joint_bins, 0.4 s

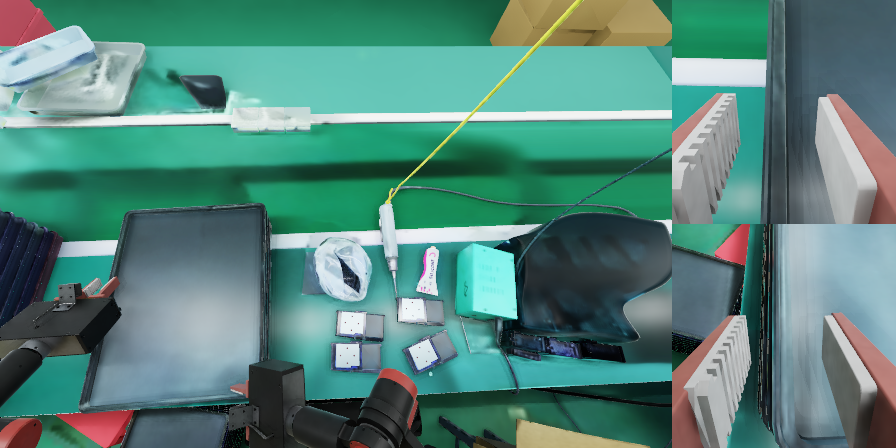R joints 136 -112 -124 -58 41 71 -55, 349 184 161, 10 71 -69, 98 4 19, 28. L joints -96 -79 95 -111 -3 66 -11, 564 479 160, 76 2 -65, 3 -100 0, 28. Camera 424 23 763, 40 -4 -91, -4 -100 3

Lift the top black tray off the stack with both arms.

129 128 128 130 128 127 127 95 128 128 128 129 128 126 128 95
